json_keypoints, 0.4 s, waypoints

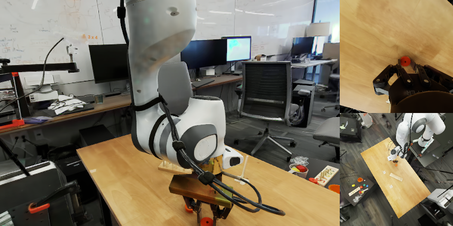R 510 -16 14, 0 -1 -100, -52 85 -1, 36. Camera 203 -350 467, 50 81 -30, 84 -54 -5
{"arm": {"points": [509.5, -14.9, 133.9, 524.5, -39.9, 14.2, 495.1, 7.7, 13.6]}}

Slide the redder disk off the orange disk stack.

{"arm": {"points": [510.8, -14.3, 134.4, 535.7, -52.9, 14.5, 486.5, 24.5, 14.4]}}
